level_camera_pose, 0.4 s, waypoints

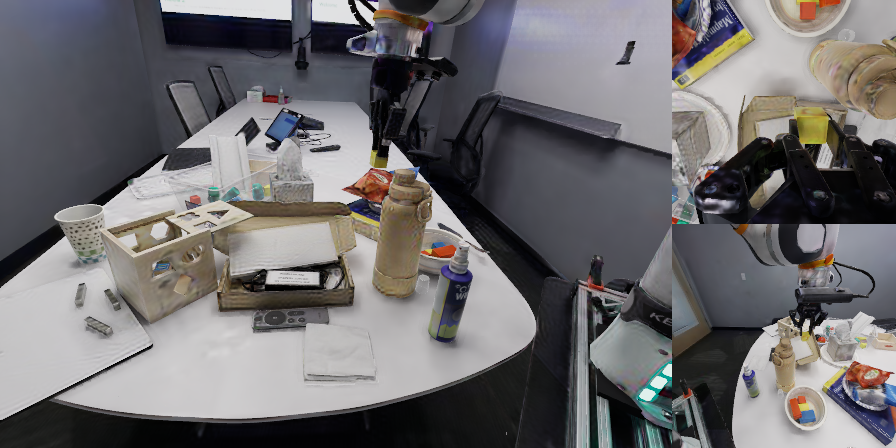R 97 163 674, -6 100 -5, 23 -4 -97, 29. Camera 443, 2 45 89, 100 -5 0
R524541418494600495523496403029

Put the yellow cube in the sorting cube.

R481540407490599495516496401001
